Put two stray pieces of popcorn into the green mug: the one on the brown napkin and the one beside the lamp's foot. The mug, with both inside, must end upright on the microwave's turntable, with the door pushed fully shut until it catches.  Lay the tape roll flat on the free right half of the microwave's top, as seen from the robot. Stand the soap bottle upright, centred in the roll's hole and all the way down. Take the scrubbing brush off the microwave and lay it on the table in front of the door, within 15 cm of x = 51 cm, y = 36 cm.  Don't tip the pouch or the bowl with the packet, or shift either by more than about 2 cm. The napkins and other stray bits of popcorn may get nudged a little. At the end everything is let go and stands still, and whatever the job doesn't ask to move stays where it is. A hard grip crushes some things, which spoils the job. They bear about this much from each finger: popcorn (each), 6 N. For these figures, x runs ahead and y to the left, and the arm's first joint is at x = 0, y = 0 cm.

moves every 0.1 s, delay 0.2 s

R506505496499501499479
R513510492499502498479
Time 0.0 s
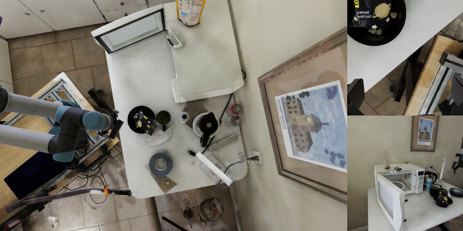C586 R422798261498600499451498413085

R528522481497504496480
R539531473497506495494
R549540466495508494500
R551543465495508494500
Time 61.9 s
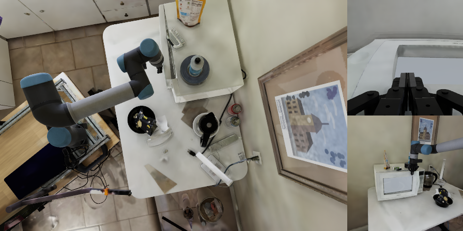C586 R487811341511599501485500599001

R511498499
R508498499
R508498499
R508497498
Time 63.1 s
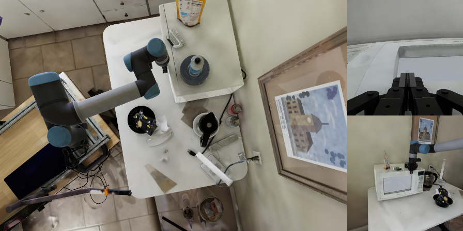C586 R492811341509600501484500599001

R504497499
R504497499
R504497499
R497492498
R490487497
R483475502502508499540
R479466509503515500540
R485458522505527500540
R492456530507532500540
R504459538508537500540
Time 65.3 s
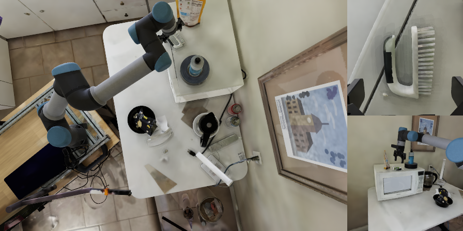C586 R504784372514599510579483559085

hold
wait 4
R501508501
R502515502
R504523503
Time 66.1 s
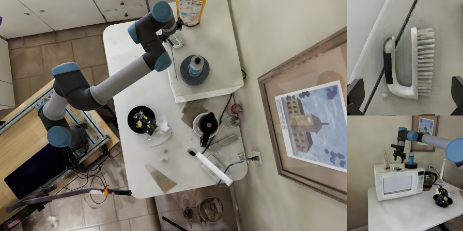C586 R504784373514599510579483559085

R504524503
R504527503
R503529503
R503525502
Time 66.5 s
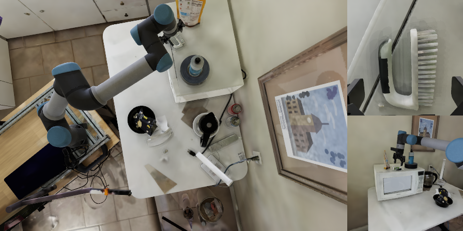C586 R505793374514599510579483559085

R503523502
R502513501500500500460
R501507500500500500460
R500502500500500500460
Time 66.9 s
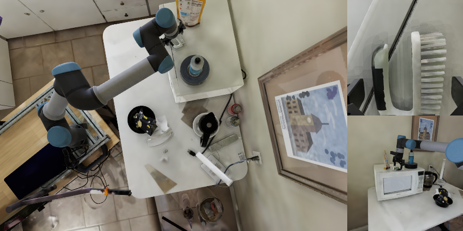C586 R506800375514599510579483559084

R499502500500500500460
R499501499500500500460
R499502499500500501460
R499502499500500501460
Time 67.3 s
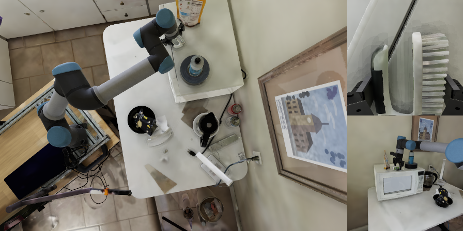C586 R507801375514598510579482559063

hold
hold
hold
hold
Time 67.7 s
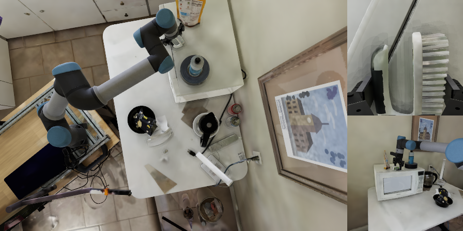C586 R506801375514599510579483559063

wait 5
R496495497
R492489496
R481482492
R473478490
R456481483
R446486480
R436493476
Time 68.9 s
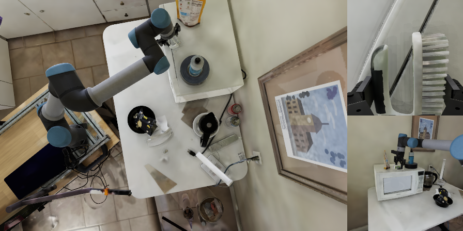C586 R497795372513599510579484559063

R435495476
R438511476
R443525478
R461546485
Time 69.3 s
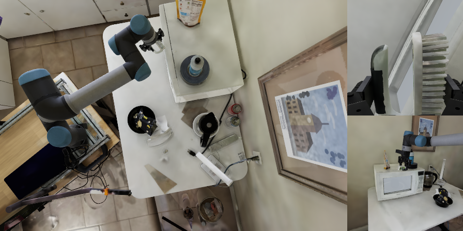C586 R477795364513599510579484559063

R474556491
R488565496
R490567497
R493569497
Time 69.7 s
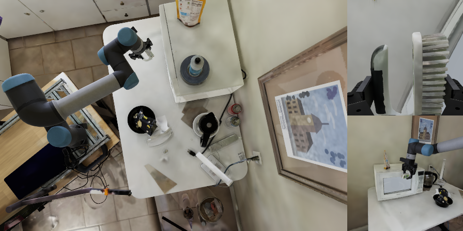C586 R464812359513599510579483559063

R492570497
R493571497
R493571497
R493567497
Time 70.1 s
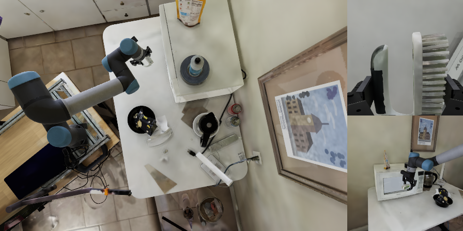C586 R460840358513599510579483559063

R493563498
R495546498
R496532499
R498514499
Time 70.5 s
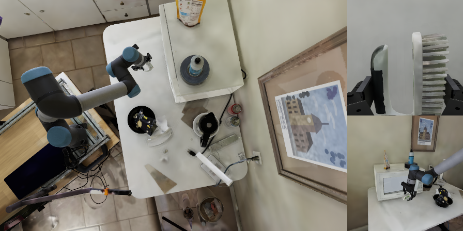C586 R458863357513599510579483559063

R499506499
R500500499
R499500499
hold
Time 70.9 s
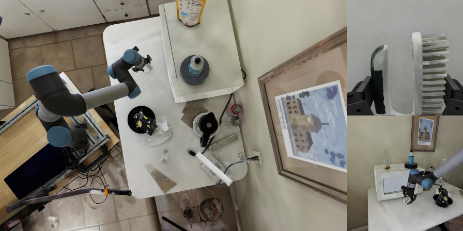C586 R458867357513599510579483559063

R500506499
R501511500
R500520500
R500524500
R500522500
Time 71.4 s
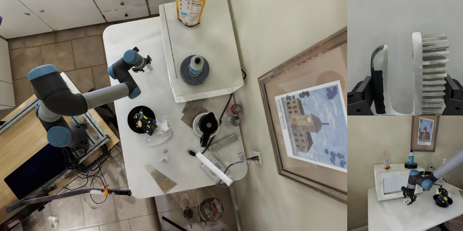C586 R458870357514599510579483559063

R500516500
R499510499
R499509499
R499506500
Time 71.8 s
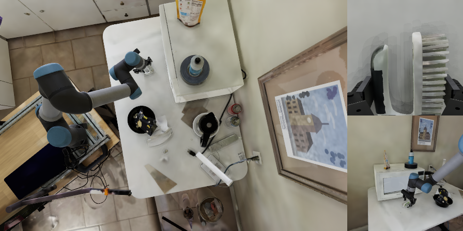C586 R458876357514599510579483559063

R500504500
hold
hold
hold
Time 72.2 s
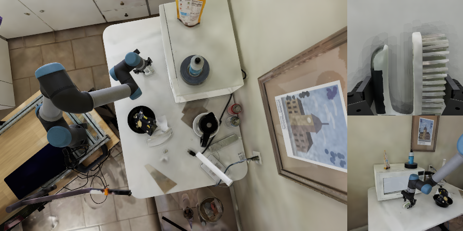C586 R458878357513599510579483559063

R500500500500500500522
R500500500500500500522
R500500500500500500522
R500500500500500500516
R499494499
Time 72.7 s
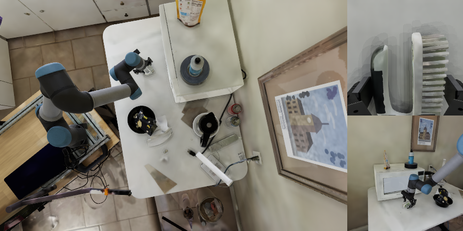C586 R458878357514599510579483559075

R498488498
R496474497
R494463496
R490454495
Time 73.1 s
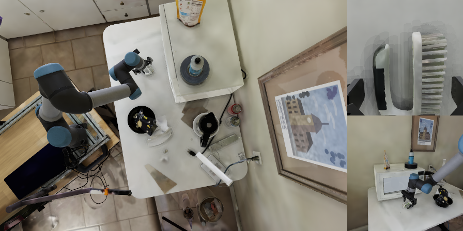C586 R457875357513599510579483559085

R487451494
R482452493
R478452493
R481464495
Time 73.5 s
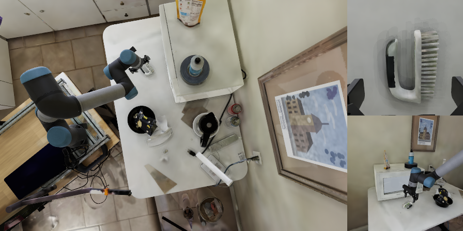C586 R453858355513599510579483559085

R487474497
R494489499
R497494500
R499498500
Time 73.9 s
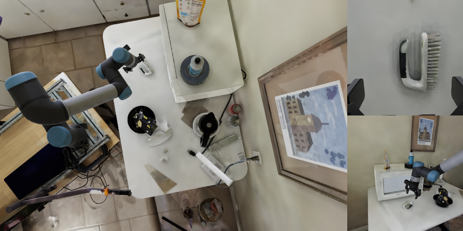C586 R448849353513599510579483559085

R499497500
R499497500
R500497501
hold
hold
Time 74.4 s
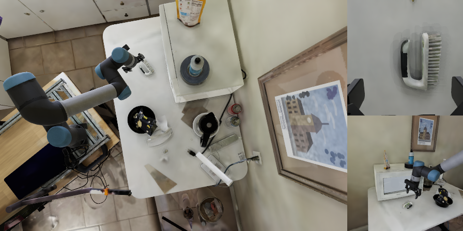C586 R447848353513599510579483559085

hold
hold
hold
hold
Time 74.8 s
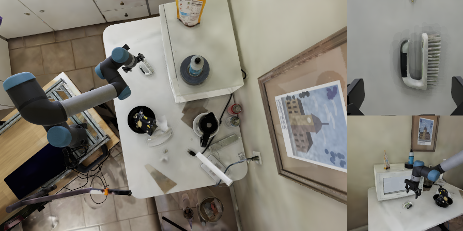C586 R447848353513599510579483559085

hold
hold
hold
hold
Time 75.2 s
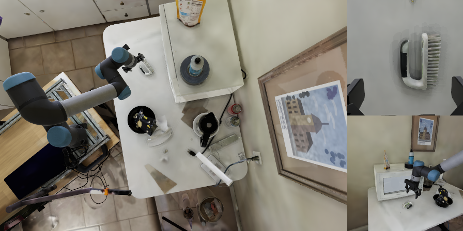C586 R447848353513599510579483559085

hold
hold
hold
hold
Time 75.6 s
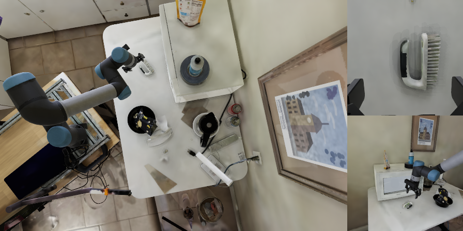C586 R447848353513599510579483559085

done
